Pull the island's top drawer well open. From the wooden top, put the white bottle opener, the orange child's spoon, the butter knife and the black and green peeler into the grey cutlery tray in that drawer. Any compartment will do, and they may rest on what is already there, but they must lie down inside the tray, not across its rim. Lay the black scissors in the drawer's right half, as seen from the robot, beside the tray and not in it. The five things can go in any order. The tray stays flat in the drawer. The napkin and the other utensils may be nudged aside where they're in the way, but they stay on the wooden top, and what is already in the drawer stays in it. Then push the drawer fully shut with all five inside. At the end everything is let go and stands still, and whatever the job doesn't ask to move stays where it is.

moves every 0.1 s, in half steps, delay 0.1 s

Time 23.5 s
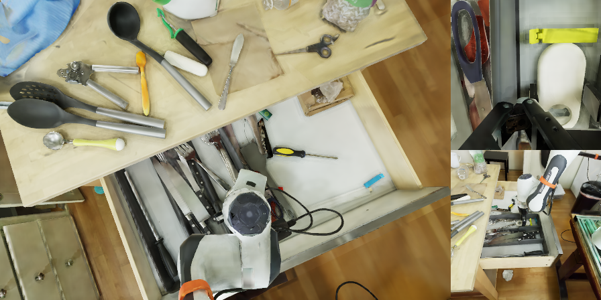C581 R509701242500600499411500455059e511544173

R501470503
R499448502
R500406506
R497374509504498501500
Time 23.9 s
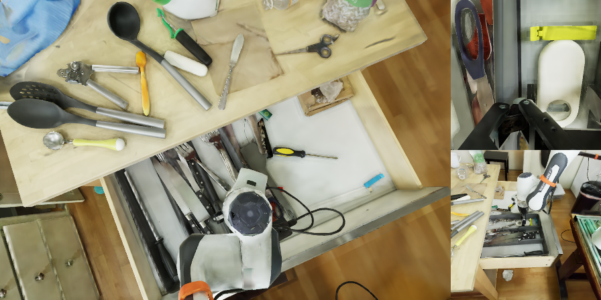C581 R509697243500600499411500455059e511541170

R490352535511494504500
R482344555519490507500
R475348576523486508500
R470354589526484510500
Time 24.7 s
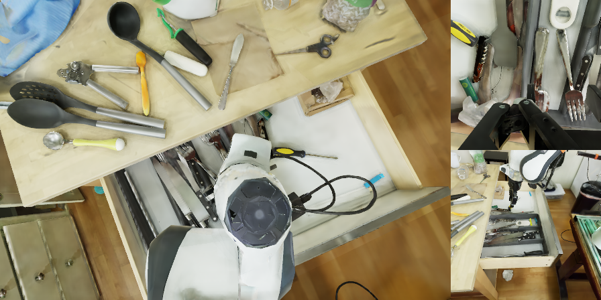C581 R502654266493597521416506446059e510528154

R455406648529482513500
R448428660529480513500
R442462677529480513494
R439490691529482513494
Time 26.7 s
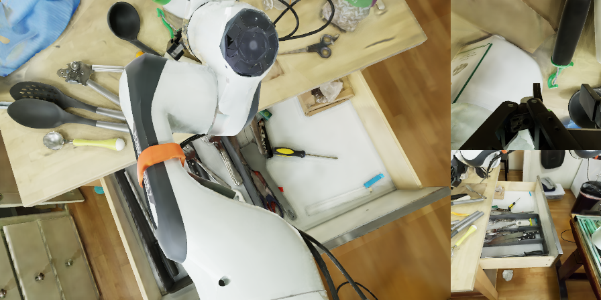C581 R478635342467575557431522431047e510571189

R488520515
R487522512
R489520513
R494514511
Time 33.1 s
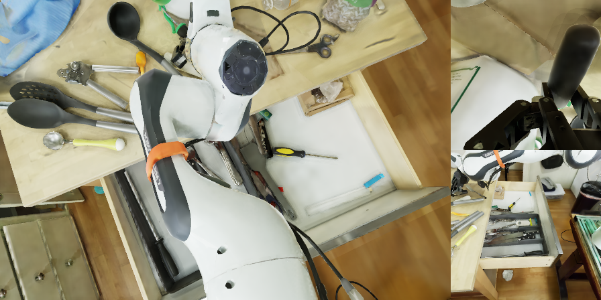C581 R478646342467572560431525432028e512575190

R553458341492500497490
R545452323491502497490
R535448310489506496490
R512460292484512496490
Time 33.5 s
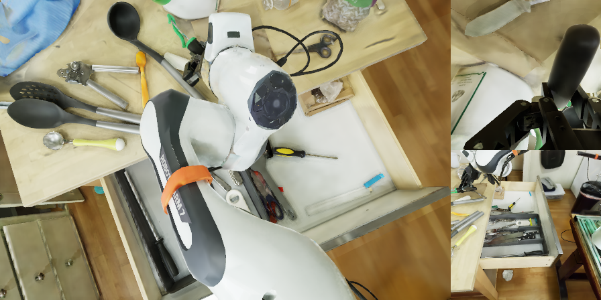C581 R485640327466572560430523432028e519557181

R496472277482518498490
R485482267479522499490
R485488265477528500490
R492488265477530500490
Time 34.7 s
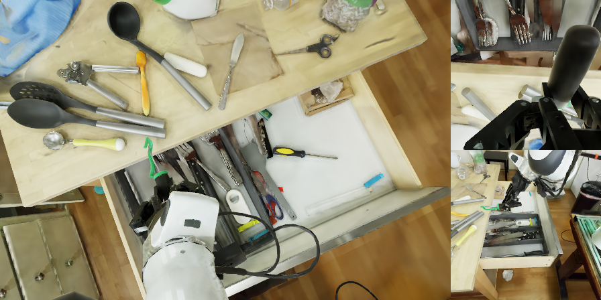C581 R468637249473584547412497453028e499520132

R460620398496512492490
R463636427497510490490
R473612458496506494490
R465622473496504499490
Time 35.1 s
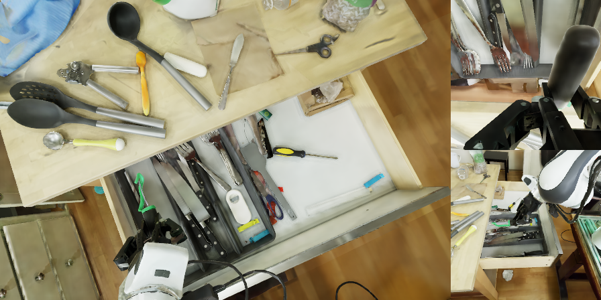C581 R459652235479586547410502457028e501523139

R464622504
R457632525498506506490e561632695
R451640553496508505490e515638671
R452642578497508503490
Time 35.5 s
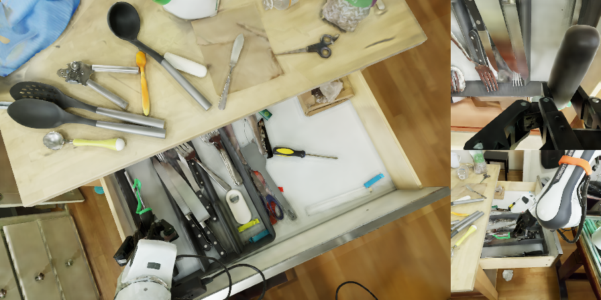C581 R453669236477586546410500456028e511537164

R464624576500508500490
R475610570503506499490e460606586
R489590547505504498490e466582558
R497572531506504496490
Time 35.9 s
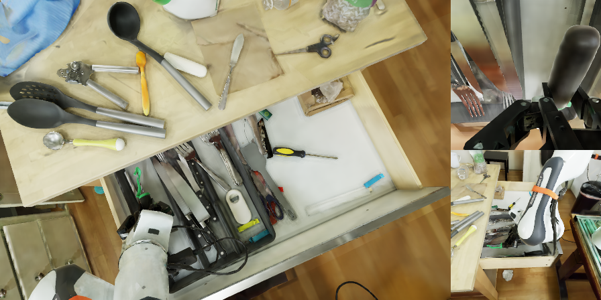C581 R447687246476587544410498457028e509553180

R500550517506506496490
R500536511505506498490
R501524509505504498490
R504516508505504498490e475508504
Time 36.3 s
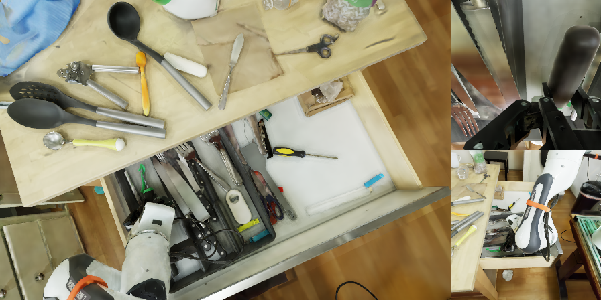C581 R447695247477586545410498457028e507561185

R504508506505504498490e475498499
R503500503503504497490
R503496499
R505494498
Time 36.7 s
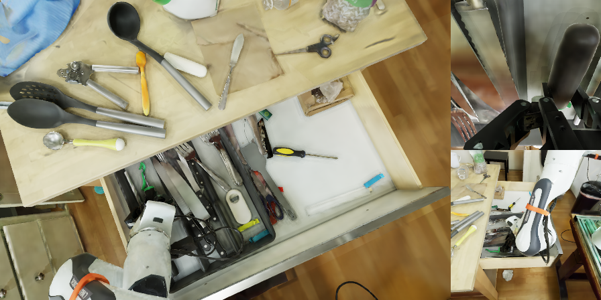C581 R447697249477586546410499457028e506562185

R506494496
R508494495
R508494495
R508494495
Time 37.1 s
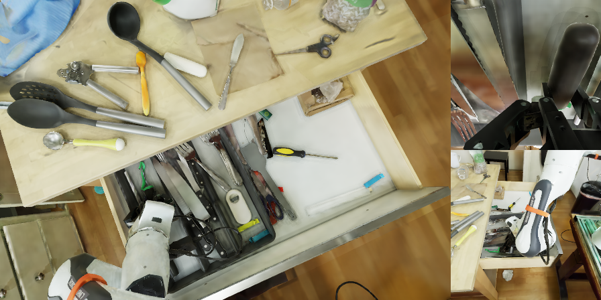C581 R447697249478586546409499458028e504562185

R506492494
R505492493
R502492494
R499494496
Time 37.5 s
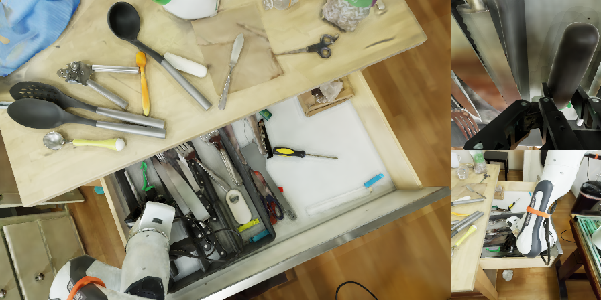C581 R448697248479586546409500459028e503561185

R499496497
hold
hold
hold
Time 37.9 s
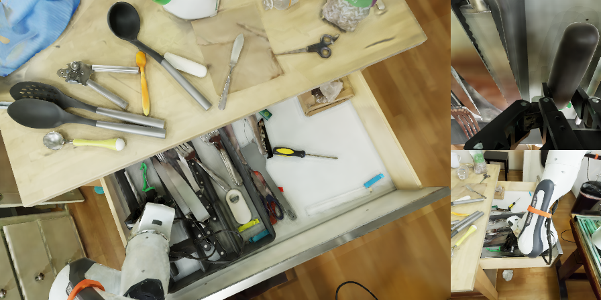C581 R448696248479586546409501458028e503560184

hold
R499500502501500503514
R499500502501500503511
R500500500499500502511
Re496496499
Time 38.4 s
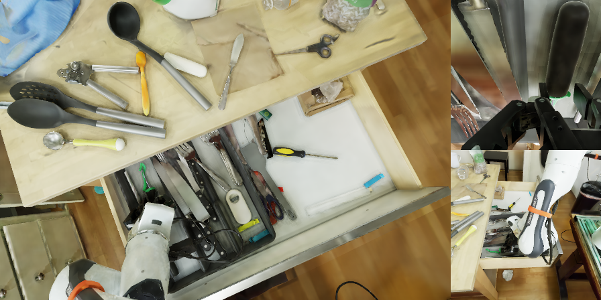C581 R447696248479586547409500458039e503560184

R506482489e497476486
R510464478
R523430466500502500500
R534398459
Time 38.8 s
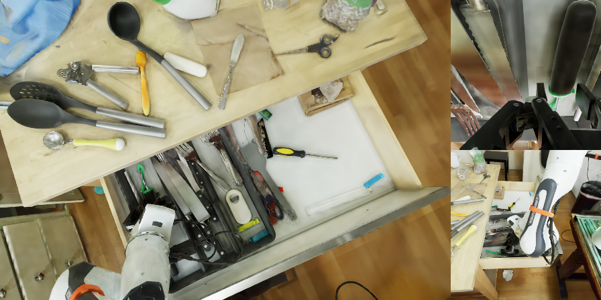C581 R448693247479586547409500459039e504556182

R552378480500508500500e498372399
R569370504499514497500e487366385
R584368533499522497500
R590364556500526500500
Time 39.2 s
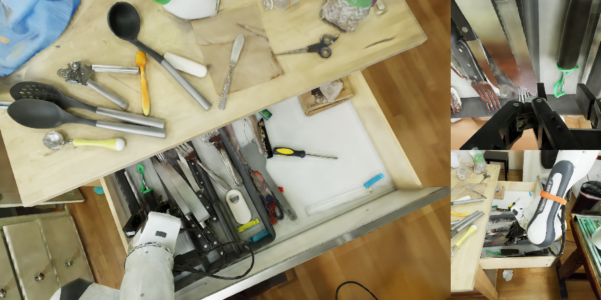C581 R456677247482585550406500465039e503543171

R585374565500526500500
R555400554500518500500e427436401
R529418549502512501500e421458418
R506430543503506503500
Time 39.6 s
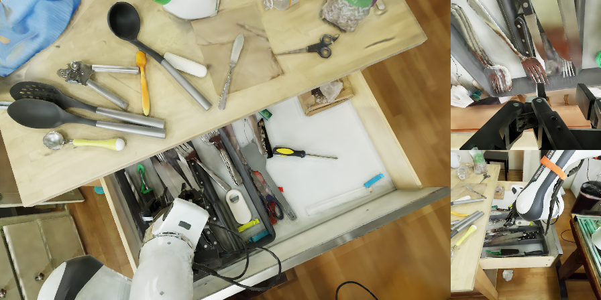C581 R471661256490585552402502478039e496531157

R496452528501506504500
R507456534501508504500
R514454539501510503500
R531440556501514503500
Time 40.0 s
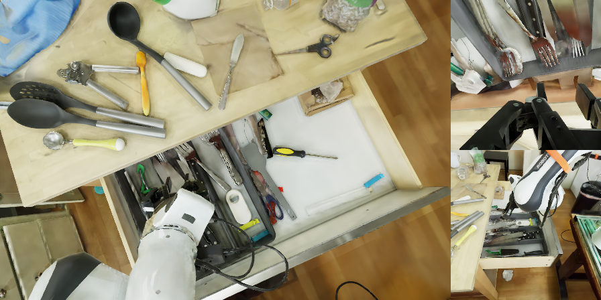C581 R475654261493584554401502484039e489528149

R525444549499512502500
R534436576501516503500
R542430600501522503500
R551438635504526501500
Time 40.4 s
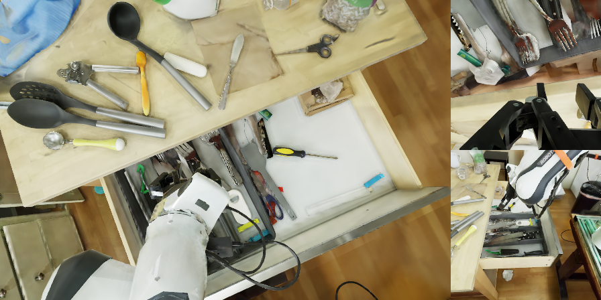C581 R482645269497584554400500494039e485528146

R554450662505528498500
R549472682505528493500
R543490692503526491500
R540502700503526491505
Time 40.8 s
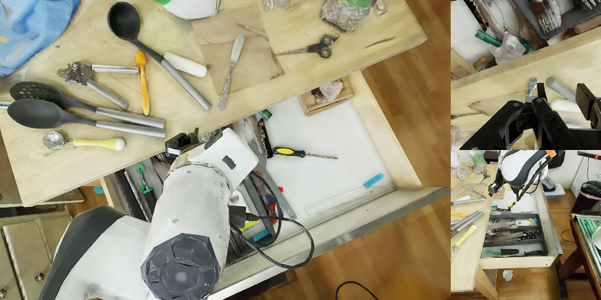C581 R492637288503583556401497510039e480534153

R541508704503526491505
R542510702503526491505
R539508699503524491500
R526508675501520492500
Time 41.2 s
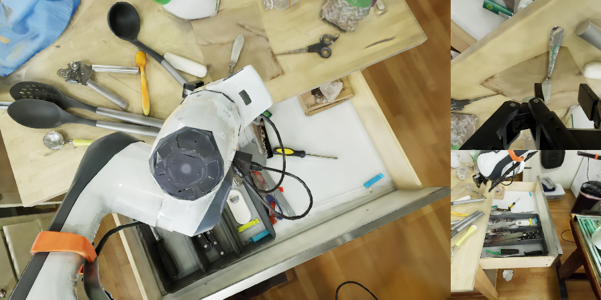C581 R502636312513582555404497527044e475549168

R514510654501514492500
R499512625501510492500
R492512604500506494500
R485512584e533590557
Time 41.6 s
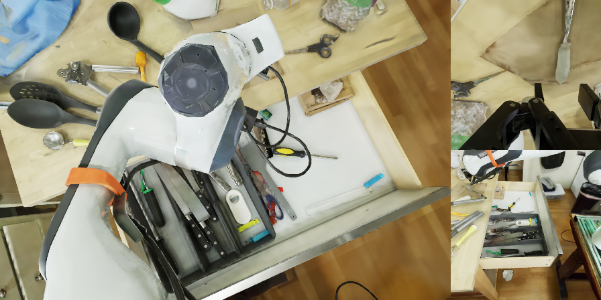C581 R509635329520582554407498537044e477564179

R480512572499500496500
R479510558
R474512548
R470514536
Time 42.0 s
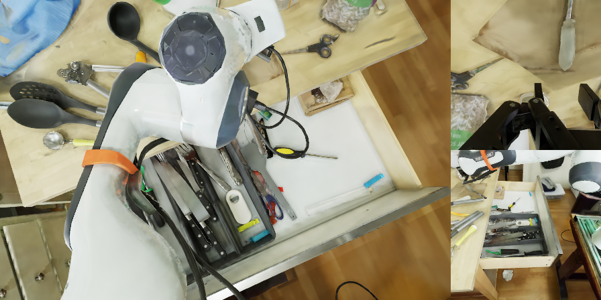C581 R511635336523581554408499540044e480571184

R469514527499494497500
R467514520499494497500
R467514516497494497500
R467514514497492497500
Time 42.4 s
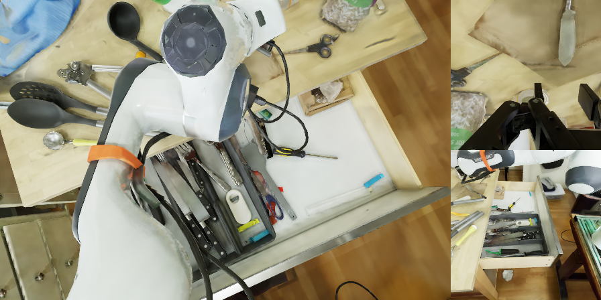C581 R511635337523581555409499541044e481573186

R467514514497492497500
R472510513499494497500
R478504513
R486498510
